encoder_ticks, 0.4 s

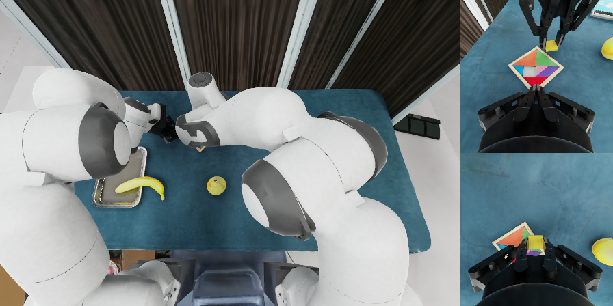R joints 28 36 4 -105 -3 140 59, 544 92 56, -1 0 -100, -94 -35 1, 31. L joints 0 33 9 -119 -65 131 97, 561 224 30, 10 -62 -78, -99 -16 0, 1. Camera 104 -11 869, 41 2 -91, 4 -100 -1
2368,2455,2096,850,2009,3645,2718,31,2051,2421,2146,689,1309,3534,3147,1

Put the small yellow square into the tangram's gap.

2415,2543,2078,1008,2020,3580,2832,0,2049,2434,2146,694,1308,3543,3149,0
